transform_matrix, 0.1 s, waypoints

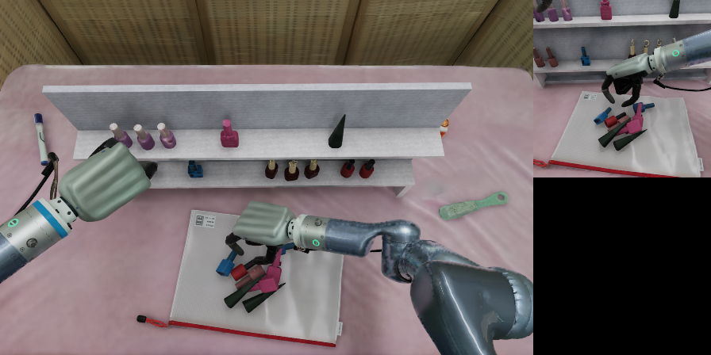R 357 12 69, -69 35 -63, 45 89 0, 23, tips -27 96 111, -47 121 133, -43 80 86, -55 81 70, -70 83 57. L 459 207 266, 44 9 -89, 45 -88 13, 22, tips 5 95 115, 22 119 139, 25 80 89, 38 82 73, 54 83 61. Camera 222 -27 857, 36 1 -93, 2 -100 0
right matrix: -0.565 0.452 -0.690 0.357 0.286 0.892 0.349 0.012 0.774 0.000 -0.633 0.069; gripper: 0.023; thumb: -0.027 0.096 0.111; index: -0.047 0.121 0.133; middle: -0.043 0.080 0.086; ring: -0.055 0.081 0.070; little: -0.070 0.083 0.057
left matrix: 0.779 0.449 0.438 0.459 0.458 -0.884 0.093 0.207 0.429 0.128 -0.894 0.266; gripper: 0.022; thumb: 0.005 0.095 0.115; index: 0.022 0.119 0.139; middle: 0.025 0.080 0.089; ring: 0.038 0.082 0.073; little: 0.054 0.083 0.061

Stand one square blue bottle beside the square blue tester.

right matrix: -0.570 0.446 -0.691 0.364 0.284 0.895 0.344 0.023 0.771 0.000 -0.636 0.061; gripper: 0.029; thumb: -0.026 0.096 0.110; index: -0.047 0.120 0.133
left matrix: 0.840 0.513 0.177 0.442 0.527 -0.849 -0.036 0.254 0.132 0.124 -0.984 0.257; gripper: 0.030; thumb: 0.004 0.095 0.115; index: 0.022 0.118 0.139
